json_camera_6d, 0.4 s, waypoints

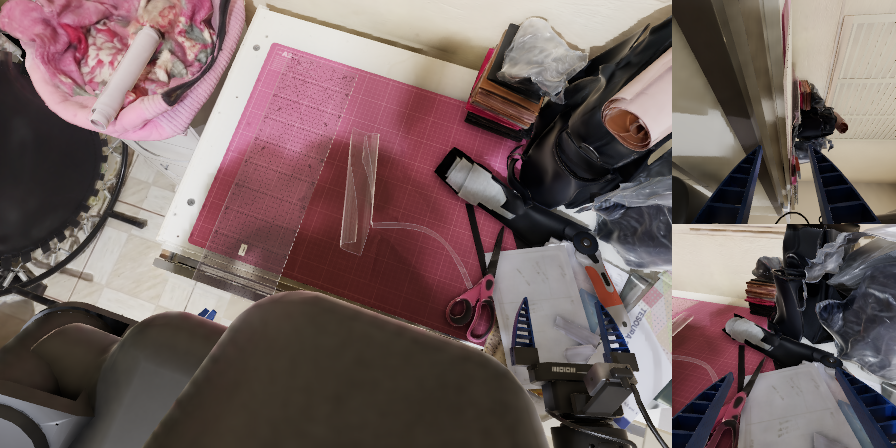R 344 130 627, 6 -88 47, 100 4 -7, 102. L -231 168 740, 65 -73 21, 3 -25 -97, 46. Camera 760, 0 -21 -98
{"right": {"position": [0.344, 0.130, 0.627], "rotation": [-0.046, -0.470, -0.881, 0.997, 0.035, -0.071], "gripper": 0.102}, "left": {"position": [-0.231, 0.168, 0.740], "rotation": [-0.755, -0.640, 0.144, 0.029, -0.252, -0.967], "gripper": 0.046}}

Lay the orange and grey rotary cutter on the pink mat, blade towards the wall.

{"right": {"position": [0.372, 0.124, 0.618], "rotation": [-0.638, -0.484, -0.598, 0.770, -0.387, -0.508], "gripper": 0.093}, "left": {"position": [-0.231, 0.168, 0.740], "rotation": [-0.755, -0.640, 0.145, 0.029, -0.253, -0.967], "gripper": 0.046}}
